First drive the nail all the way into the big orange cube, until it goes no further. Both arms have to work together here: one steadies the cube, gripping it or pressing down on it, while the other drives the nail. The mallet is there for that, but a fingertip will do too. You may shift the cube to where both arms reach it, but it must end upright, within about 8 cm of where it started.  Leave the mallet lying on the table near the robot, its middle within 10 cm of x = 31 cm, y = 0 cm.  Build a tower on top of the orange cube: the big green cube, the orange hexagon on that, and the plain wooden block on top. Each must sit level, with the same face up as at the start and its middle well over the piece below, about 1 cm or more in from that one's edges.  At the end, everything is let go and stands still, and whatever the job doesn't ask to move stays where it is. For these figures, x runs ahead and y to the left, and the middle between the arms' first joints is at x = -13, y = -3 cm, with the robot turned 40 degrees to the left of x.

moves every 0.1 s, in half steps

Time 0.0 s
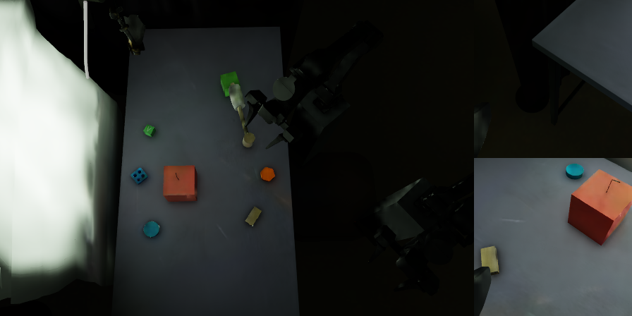C572 R513750351441563449433498575086 L592753256443565450434500575087

R480510494501502498500
R461518490501504498500
R429534481503506495489
R406542476503508495489
R389550473504510493490
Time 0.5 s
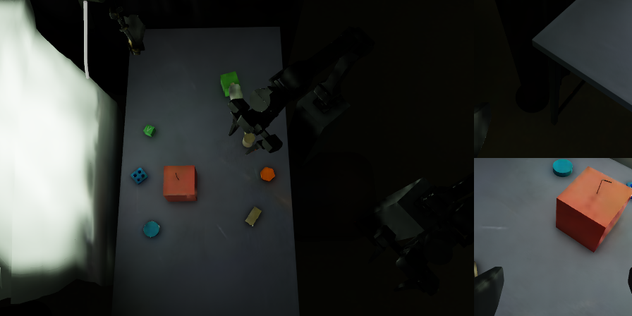C572 R497758347441566454438500578072 L592753256443566450434500575087

R384554470504512493500
R383554469504512493488
R382554470504512493500
R391548474504510493489
R403544477503510492500
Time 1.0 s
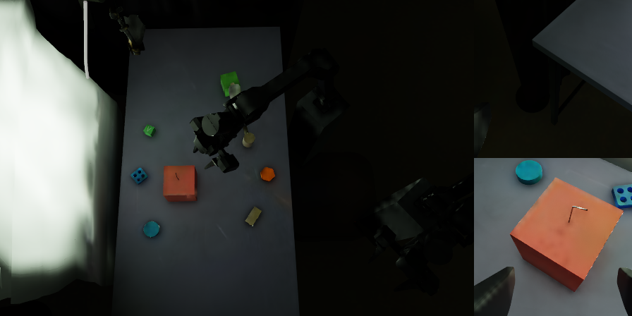C572 R469772339442572462445500584054 L592753256443566450434500575087

R434530482503506495493
R456518487501504498500
R480508494
R493502500
hold
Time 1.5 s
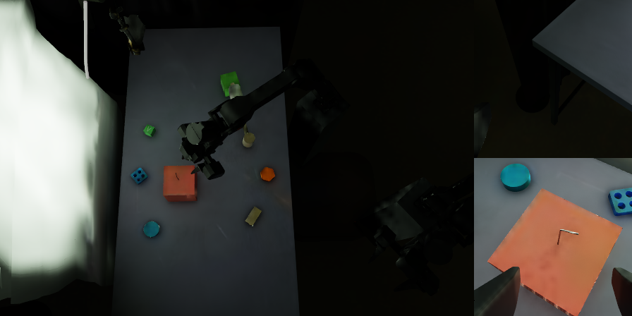C572 R461776337443573464447501585052 L592753256443566450434500575087

hold
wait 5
R484516492
R466528483499500502500
R449544475498500503500
R442548473497500505500
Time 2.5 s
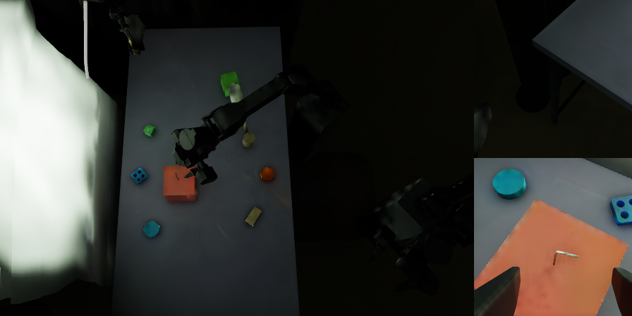C572 R454782334441572463448501585052 L592753256443566450434500575087

R452546479
R467538481
R480532487
R485530490
R492530495
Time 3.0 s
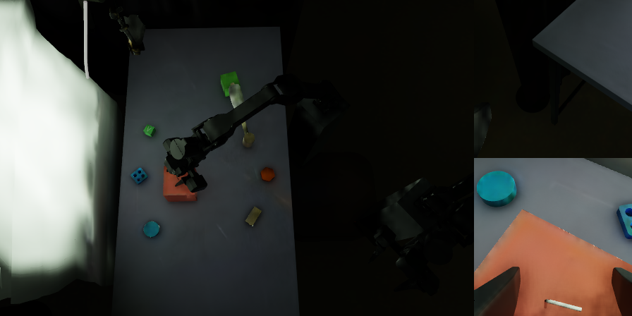C572 R447791331440571463448501585052 L592753256443566450434500575087

R497526498
R517516499
R538516500
R549514500 L484504511499504502500
R551514501 L466508521500510504500
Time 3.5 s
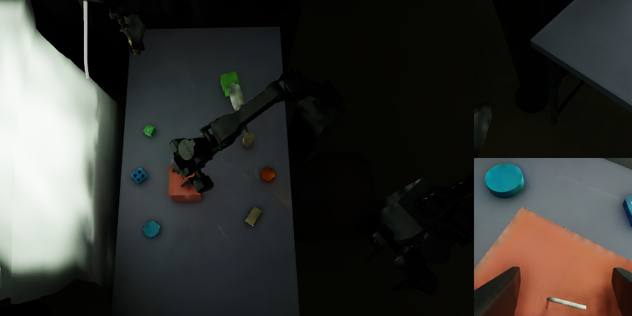C572 R453792331439570463448500585052 L591753257442565451436500577087

R554514501 L437516540497518508488
R553516503 L419522550497522512488
R547514501 L396528567496530514488
R542516501 L383530573498532515492
R530492505 L377532579497534517485
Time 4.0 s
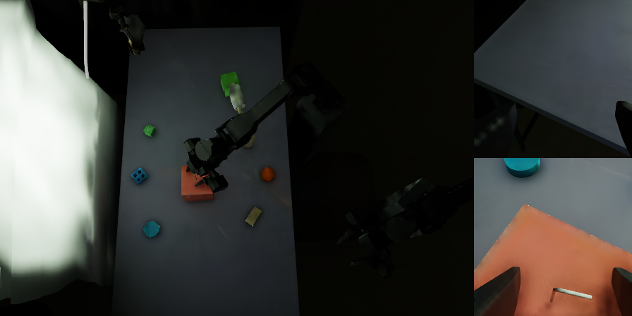C572 R463792331439570463448500585052 L567760272426557465455497589058

R520468506 L378530577497534517500
R517434511 L380532578495534516483
R519410512 L379532580495536516500
R518434513483518482489 L380532578495536516483
R513468513469536464489 L379530580497536517500
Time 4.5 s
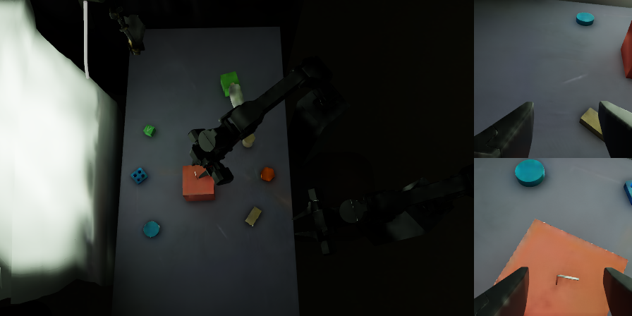C572 R468778334443573463455509589040 L537769291411545488485496599030

R512488515462546455488 L377526579495534518483
R514490516462546455492 L379530580495534518500
R514488516461546457485 L382530579495534516484
R515486514461546457494 L384530576495534516500
R515486514462546455484 L401524563496528514492
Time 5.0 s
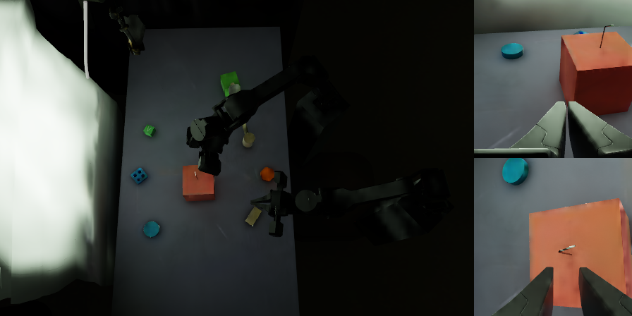C572 R471774338456580459505547588015 L507779311406532514514498599005

R514486516462546455495 L418520555497524512500
R513488513463544458485 L445514534498516506493
R513490513465542459495 L465506523500510504500
R507492507480524476500 L484502511
R503496502493508493500 L495500504
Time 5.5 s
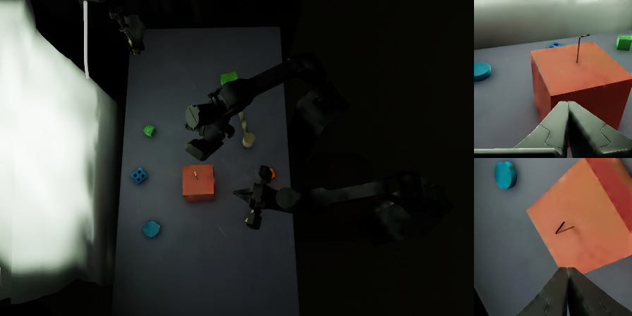C572 R474771341466581452547559566000 L497782317407528524525500597000

hold
hold
hold
hold
R494504494 L478502505
R488508490 L458506511
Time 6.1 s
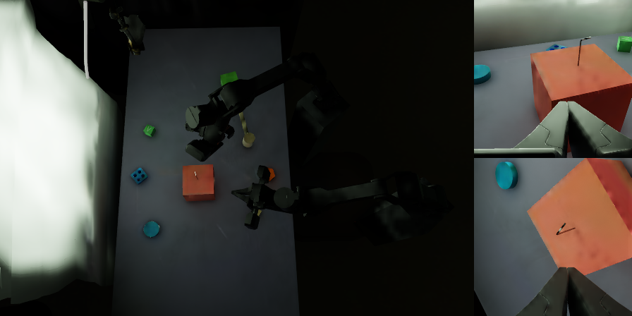C572 R473772340466581452546559566000 L494782318407528524525500597000

R485512486 L435508513
R485512486 L424512516
R485514483 L432514514
R484516485 L445518513
R484514485 L463526510
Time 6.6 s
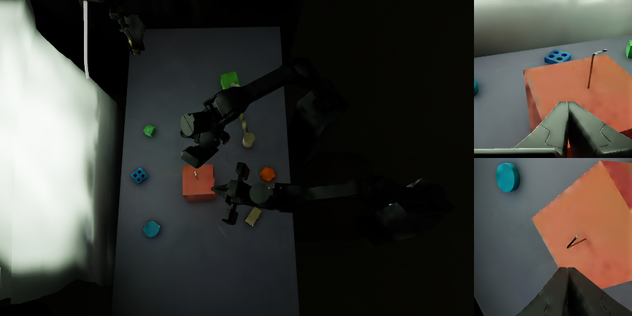C572 R470775336466581452546559566000 L478787321407528524525500597000

R484514485 L476534504
R484512488 L490534501
R489510488 L499528497
R489510488 L506524499
R488510490 L507528497
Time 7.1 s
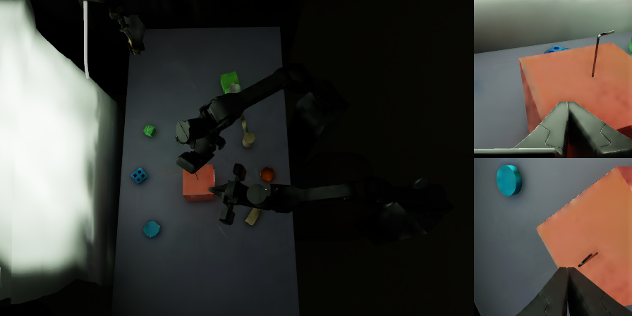C572 R467778334466581452546559566000 L477791322407526524525501597000

R493506493 L504526498
R498502499 L501520498
L499518497
L501516498
L503516499
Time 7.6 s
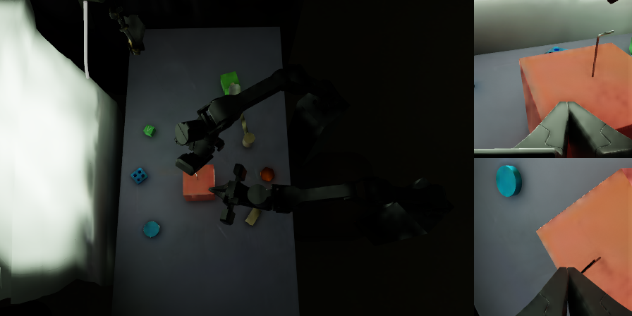C572 R466779333466581452546559567000 L477792322406525524526501597000

L502518497
L501518498
L501516498
L500518496
L501520498
L501516498
L501518498
L501516498
L501518498
L501518498
L501518498
L501518498
L501518498
R503514499 L501518498
R503526502 L501518498
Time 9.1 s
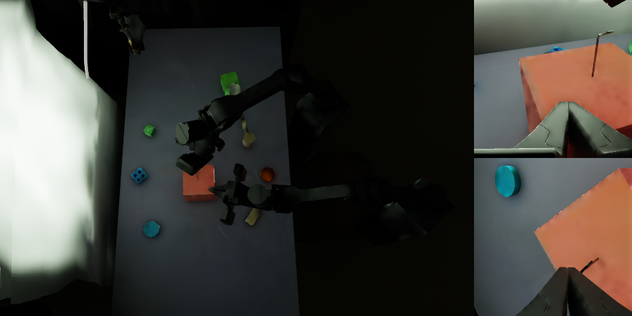C572 R466781333466581452546559566000 L477792322406525524526501597000

R503534502 L501518498
R500532500 L501518498
R498528499 L501518498
R500528500 L502518497
R501528498 L501518498
